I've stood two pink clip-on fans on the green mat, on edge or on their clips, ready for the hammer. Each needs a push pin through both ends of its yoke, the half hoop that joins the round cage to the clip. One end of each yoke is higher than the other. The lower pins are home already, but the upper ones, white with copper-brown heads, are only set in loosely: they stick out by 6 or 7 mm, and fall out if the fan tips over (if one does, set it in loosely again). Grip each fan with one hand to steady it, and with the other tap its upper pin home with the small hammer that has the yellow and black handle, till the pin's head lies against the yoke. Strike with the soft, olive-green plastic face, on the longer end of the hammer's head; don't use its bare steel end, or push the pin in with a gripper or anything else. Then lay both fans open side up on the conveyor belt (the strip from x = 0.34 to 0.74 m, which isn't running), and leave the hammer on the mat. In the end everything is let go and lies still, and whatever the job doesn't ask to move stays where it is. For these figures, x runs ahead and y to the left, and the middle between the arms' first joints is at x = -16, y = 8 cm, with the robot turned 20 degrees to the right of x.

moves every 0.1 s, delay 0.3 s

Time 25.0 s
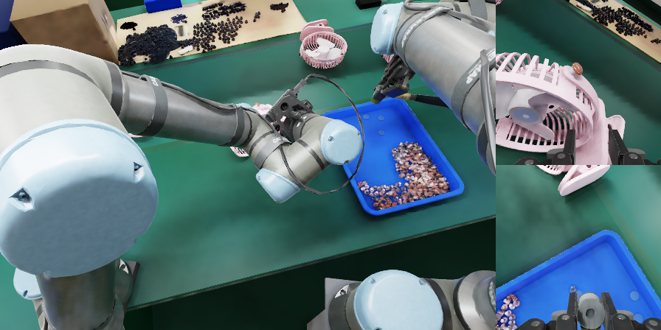C558 R571644389467594509526500596024 L510662391468559574570461561032

L498504503500500500474
L499502501500500500476
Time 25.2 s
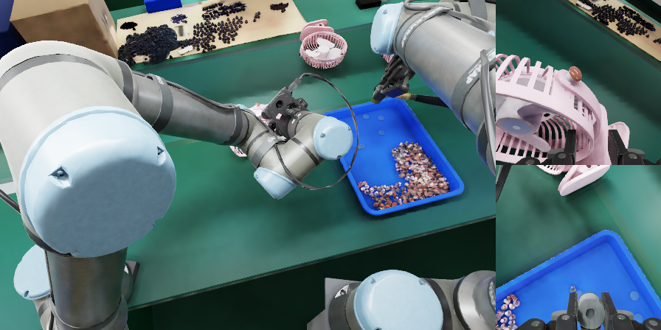C558 R571644389467594509526500596024 L508665395468559574570461560029

L499501500500500500492
L499502500500500501492
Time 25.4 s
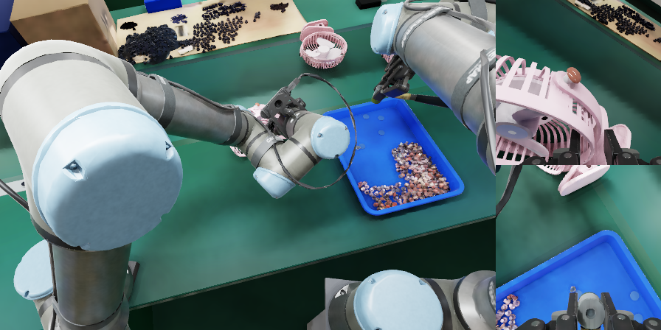C558 R571644389467594509526500596024 L507666396468559575570462560016

L499502500500500501492
hold
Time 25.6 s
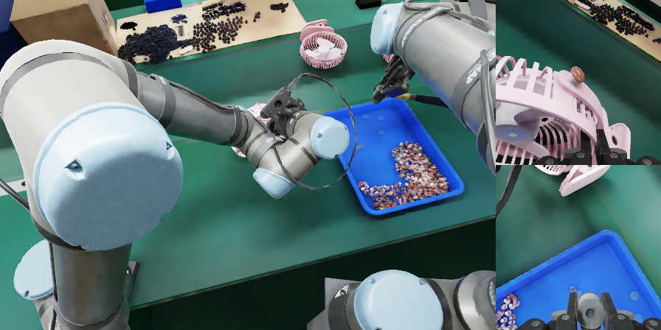C558 R571644389467594509526500596024 L507666396469558575570461560008

hold
hold
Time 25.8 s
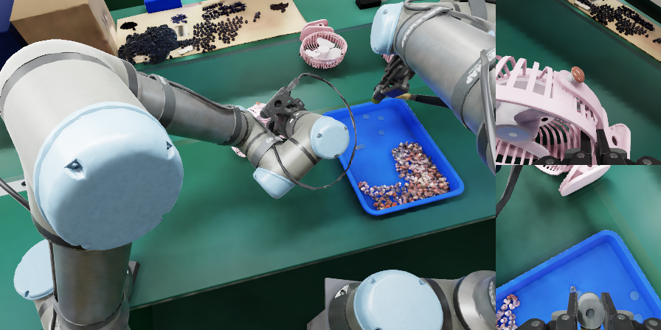C558 R571644389467594509526500596024 L507666396469558575570461560008

R494500500501497501490 L499496497499504500492
R487500500502496502490 L499490495499507500492
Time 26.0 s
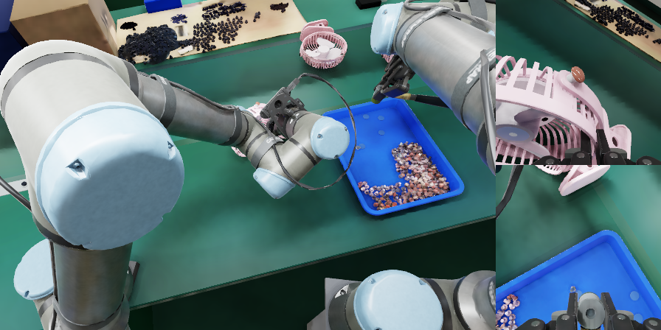C558 R571644389467594509526500596024 L507666396468558575570461560008

R469499500503491505490 L498490490500515500492
R456499500504488506490 L498493488501521500493
R441499500506483509490 L497498484500527500493
